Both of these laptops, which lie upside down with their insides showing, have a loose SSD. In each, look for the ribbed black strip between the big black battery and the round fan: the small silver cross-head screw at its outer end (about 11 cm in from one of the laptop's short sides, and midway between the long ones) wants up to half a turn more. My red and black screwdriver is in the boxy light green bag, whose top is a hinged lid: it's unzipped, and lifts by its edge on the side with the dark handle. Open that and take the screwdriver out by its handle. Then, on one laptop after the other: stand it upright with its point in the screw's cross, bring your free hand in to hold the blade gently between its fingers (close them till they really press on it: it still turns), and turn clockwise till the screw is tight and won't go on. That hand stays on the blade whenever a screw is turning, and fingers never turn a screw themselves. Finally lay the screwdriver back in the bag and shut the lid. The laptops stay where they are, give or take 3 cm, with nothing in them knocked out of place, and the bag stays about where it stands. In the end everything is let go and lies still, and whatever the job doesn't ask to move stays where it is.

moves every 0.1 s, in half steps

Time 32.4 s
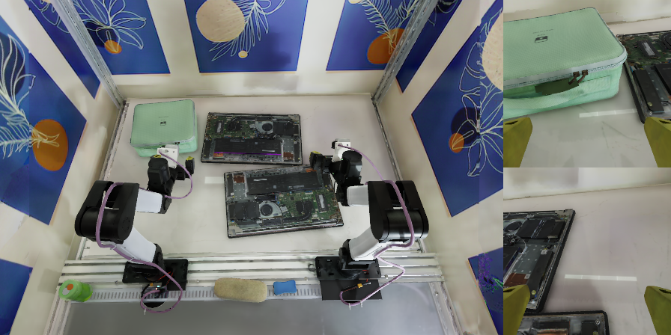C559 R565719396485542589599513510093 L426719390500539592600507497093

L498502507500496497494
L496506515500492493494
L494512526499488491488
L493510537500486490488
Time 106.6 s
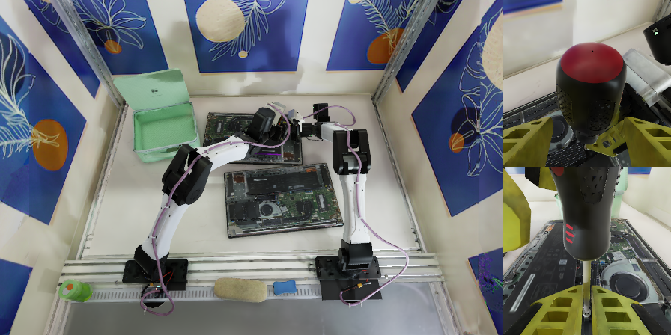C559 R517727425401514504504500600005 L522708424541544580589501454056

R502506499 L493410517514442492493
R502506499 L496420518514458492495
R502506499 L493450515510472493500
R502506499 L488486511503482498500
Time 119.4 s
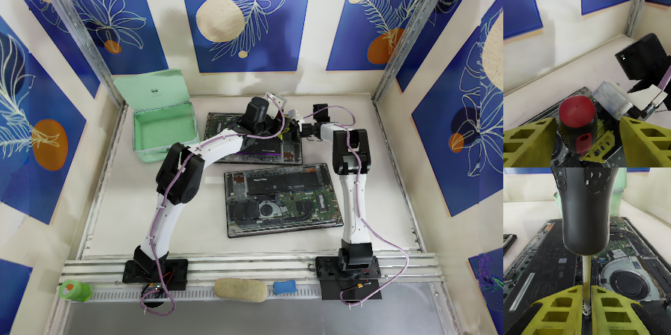C559 R517728425401514504505502600004 L524699424558540571578498437051

L485490516506490498500
L489490513506494498500
L491488511506496498500
L493488510505496496500
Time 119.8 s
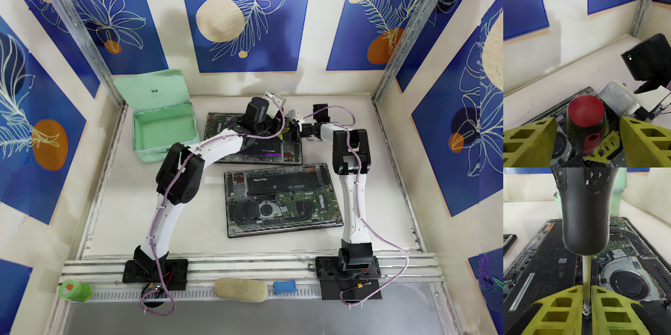C559 R517728425401514504505502600004 L523699425556540572579498439051

L496490508
L501490504
L502490503
L501494502
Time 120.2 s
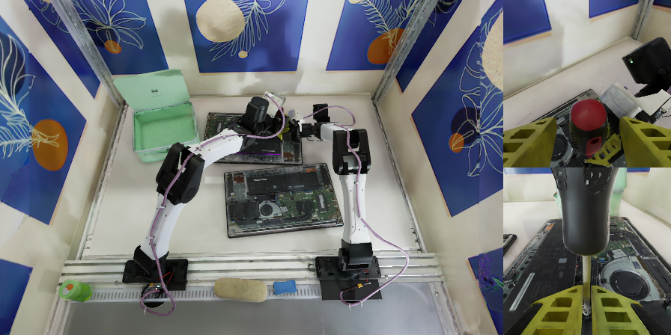C559 R517728425401514504505502600004 L523698425556538573580499440051

hold
hold
hold
hold
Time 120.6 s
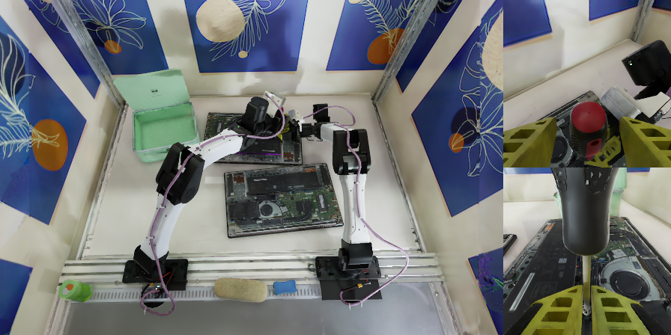C559 R517728425401514504505502600004 L523697425556537574580498440051

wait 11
L505500504
L509500506
L513500508
L510500510
L507500510
L506506508498500501491
L506510508497500502491
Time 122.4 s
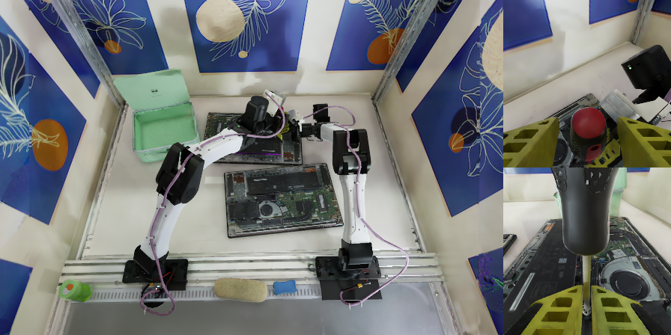C559 R517728425401514504505502600004 L523696426557536574580498440045

L506510508497500502495
L505514506
L504526505
L501538502495500506500
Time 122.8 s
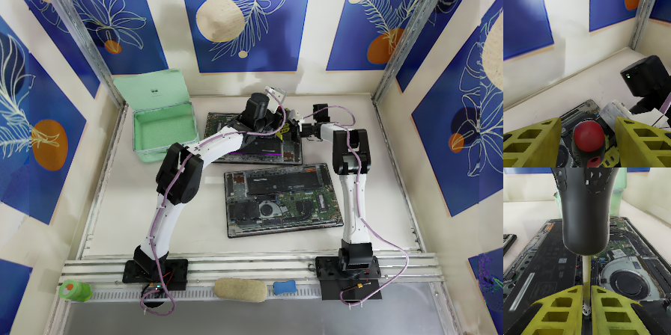C559 R517728425401514504505502600004 L524693427557535575580498440043

L501536502495500506494
L500526500495500504494
L500512500
hold
